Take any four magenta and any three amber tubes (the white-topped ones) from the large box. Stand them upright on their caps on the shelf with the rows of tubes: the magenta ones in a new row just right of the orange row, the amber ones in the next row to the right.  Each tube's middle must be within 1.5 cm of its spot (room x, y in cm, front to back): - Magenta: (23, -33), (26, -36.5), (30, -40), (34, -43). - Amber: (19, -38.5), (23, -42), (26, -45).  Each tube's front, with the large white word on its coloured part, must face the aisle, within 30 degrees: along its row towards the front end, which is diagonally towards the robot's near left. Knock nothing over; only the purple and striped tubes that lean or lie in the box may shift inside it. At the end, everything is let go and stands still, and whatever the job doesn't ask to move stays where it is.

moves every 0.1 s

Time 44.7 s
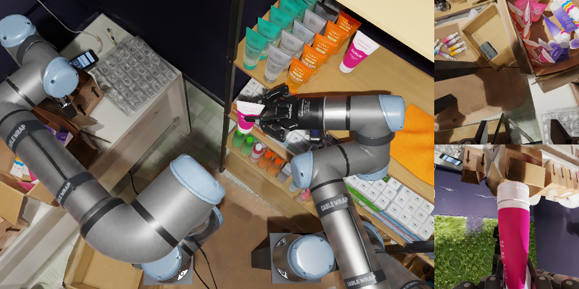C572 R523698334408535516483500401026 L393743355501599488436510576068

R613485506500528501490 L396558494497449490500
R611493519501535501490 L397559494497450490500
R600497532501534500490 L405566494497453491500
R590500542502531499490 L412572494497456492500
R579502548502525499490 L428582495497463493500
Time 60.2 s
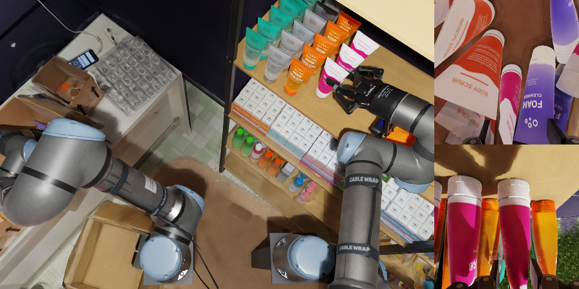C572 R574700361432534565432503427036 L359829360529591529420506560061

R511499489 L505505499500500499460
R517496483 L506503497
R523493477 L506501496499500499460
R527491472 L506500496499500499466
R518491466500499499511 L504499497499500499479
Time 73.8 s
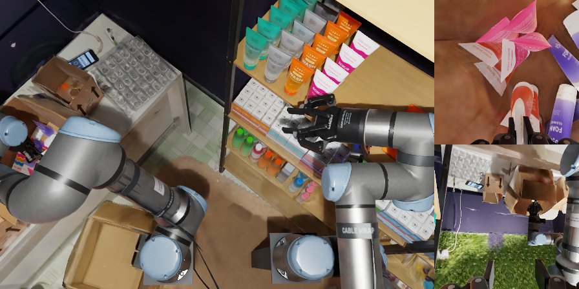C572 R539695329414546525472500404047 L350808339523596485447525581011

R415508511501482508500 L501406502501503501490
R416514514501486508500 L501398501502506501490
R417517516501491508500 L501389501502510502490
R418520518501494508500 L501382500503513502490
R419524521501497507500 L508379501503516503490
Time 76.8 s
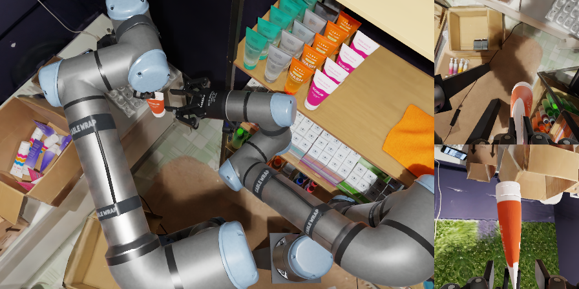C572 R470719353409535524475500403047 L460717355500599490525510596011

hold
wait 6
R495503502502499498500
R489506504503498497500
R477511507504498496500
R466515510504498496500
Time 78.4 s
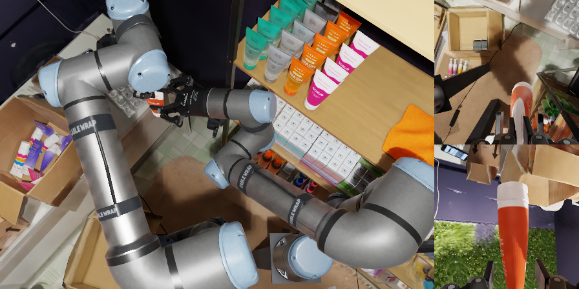C572 R459725356410538523477505403042 L460716355500600490525509596011

R494502502
R496501501500500500462
R498501501500500500475
R498501501500500500475 L501501500500500499514
R499501501500500500475 L501501500500500499512
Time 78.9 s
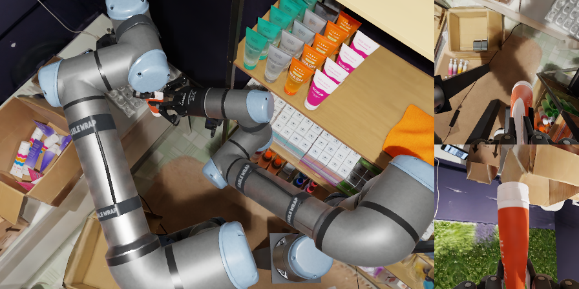C572 R458725356410537524477505403025 L460716355500600490525509596011

R505501499 L495499501500500499540
R511501497 L490498502500500499540
R528497492 L472495506500499500537
R544494487500499500490 L457492510500498501531
R562480477499497501490 L438503509498485503519
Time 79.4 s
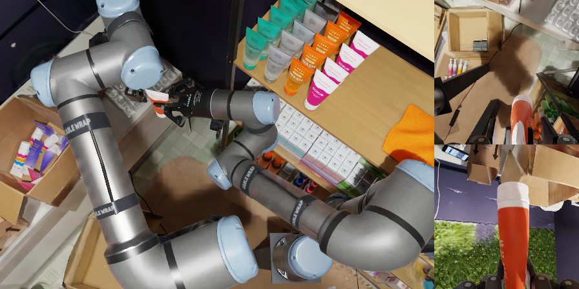C572 R463724355410537523477505403025 L455716356501600490524509597052

R576467469498495502490 L423515506496472505505
R586455461497493502490 L413529502494459507500
R592447456497491503490 L407539499494449509500
R597444454497491503490 L405547496493443510500
R600443454497492503490 L404551494492440511500
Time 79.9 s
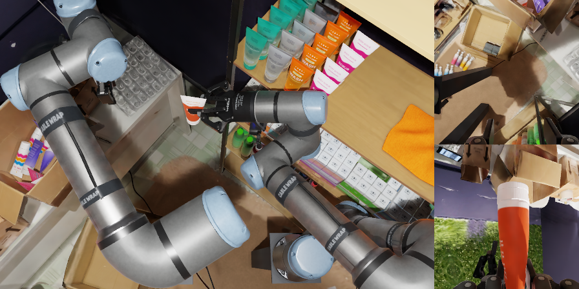C572 R489712344408536516484502401024 L430724357499599485483515597055

R605447458498495502490 L404552493492438511500
R609451462498499502490 L404553492492438511500
R613459468499504502490 L404553492492437511500
R617466473499508502490 L404554492492437511500
R619475477500515502490 L404554492492437511500
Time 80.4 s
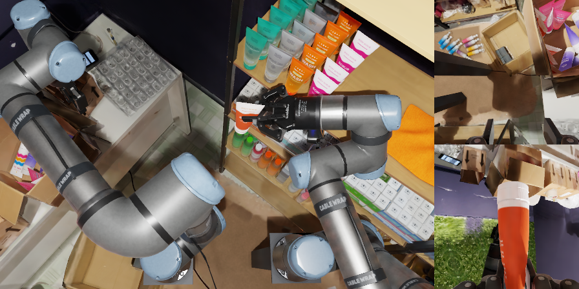C572 R522699334408535515484500401024 L401740355501597476426517565055

R621481479500520502490 L404553493492437511500
R621488483501525501490 L404553493492438511500
R621494487501529501490 L404554493492438511500
R614497500501529500490 L407561493492440511500
R608499512501528500490 L410568492493441510500
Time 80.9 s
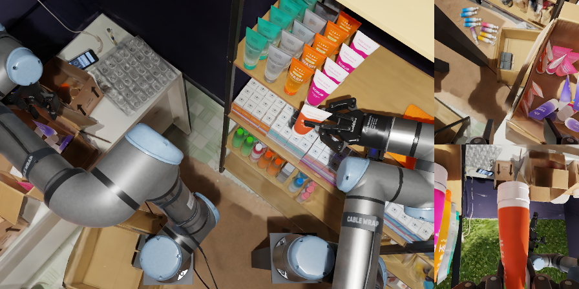C572 R558695331414535537460500408024 L373756353508595470401510505055

R594500528501525500490 L423579492494449509500
R584501541500521500490 L435588491495457508500
R574501550500518499490 L454595491496469506500
R567501556500516499490 L469600491497478504500
R561501557500515499490 L484603491498486502500
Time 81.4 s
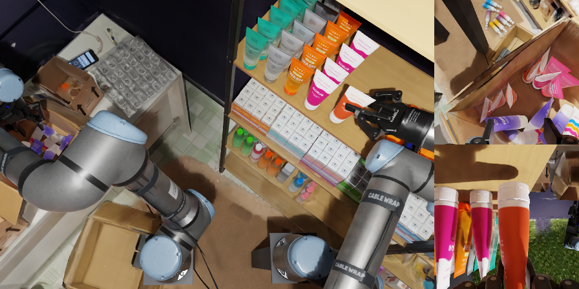C572 R583696342424535555441501419024 L355782351513594470407502464055

R557501556500514499490 L493603491499492501500
R546501547500512499490 L499596492499496501500
R537501537500509499490 L501588493
R524501525500506500490 L502570494
R515500515500504500490 L502554495
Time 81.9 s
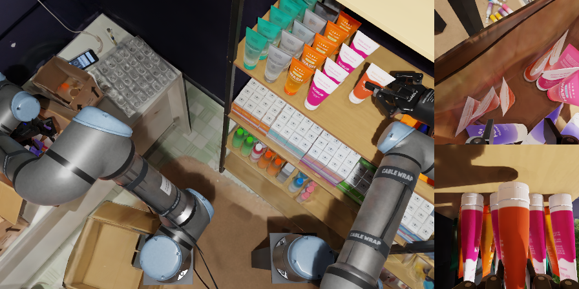C572 R596696356431536563432501426024 L354809349514594470408501460055

R508500508 L501535496
R504500504 L501521497
R503499502 L500512498
R502499501 L500506499
R501499500 L500504499
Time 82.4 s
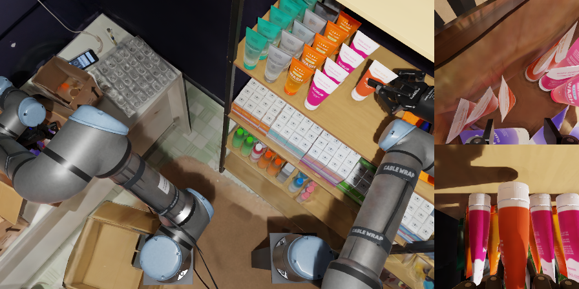C572 R597696357432536564431501427024 L354816349514594470408500460055

L500502500
hold
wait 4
R499503503 L501506498501500501500
R498505506501499499490 L503512496
R497509509 L505522493502500503500
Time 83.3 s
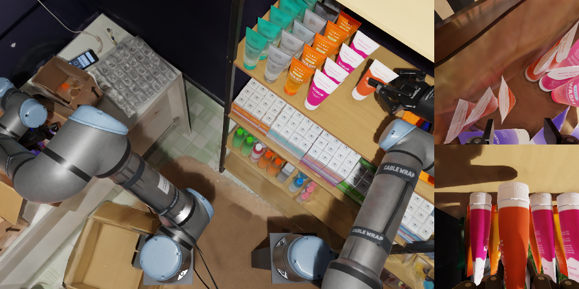C572 R597696358433536565431502427024 L355818348513594470409500460055

R496513512 L506530491503500504500
R497514510 L506532490502500503500
R498513508 L505532490502500503500
R499511505500500500514 L504528491
R499508503499500500511 L503525492
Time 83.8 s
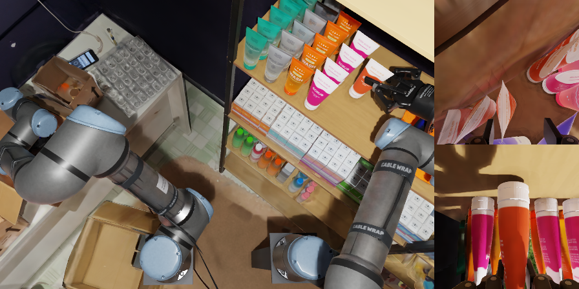C572 R597699360432536565432503427024 L356826345510595472409498459055

R499506502499500500511 L503518495500500500460
R499504501499500500511 L504512498499500500460
R503502498500500500510 L507507502499500499460
R506501494 L509503506498500499490
R514499486 L510502507498501499460
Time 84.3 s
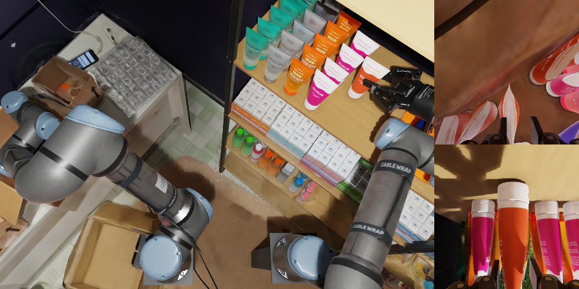C572 R597700360433536564432503427035 L358830345510595471409498459021

R521496478 L509501507498501499473
R526492471 L506500505499501499485
R529489465 L503499504499500499485
R509490457499497499513 L501494502500500499490
R489491450497494498513 L499488501500500500490
